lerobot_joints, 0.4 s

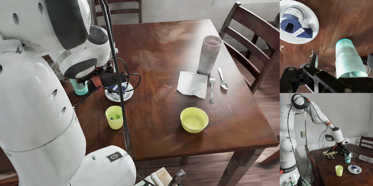R joints 2 12 -24 -138 66 167 -74, 508 -244 165, 42 -4 -91, 13 99 1, 88. Camera -212 -9 876, 57 -37 -73, -54 -84 1
{"j1.pos": 2.5, "j2.pos": 12.5, "j3.pos": -24.0, "j4.pos": -137.6, "j5.pos": 65.7, "j6.pos": 167.0, "j7.pos": -73.8, "grip.pos": 99}

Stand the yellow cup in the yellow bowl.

{"j1.pos": 14.3, "j2.pos": 7.1, "j3.pos": -39.9, "j4.pos": -145.6, "j5.pos": 29.4, "j6.pos": 165.4, "j7.pos": -32.1, "grip.pos": 100}
